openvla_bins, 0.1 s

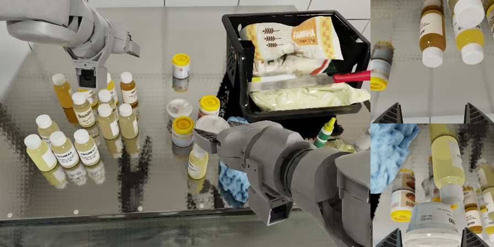R 59 13 526, -31 -18 93, -94 19 -28, 69. L -157 -176 638, 3 -12 99, -100 -8 2, 71. Camera 547, 4 -66 -75

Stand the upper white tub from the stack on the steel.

112 130 126 127 124 120 136 128 128 128 128 128 128 155
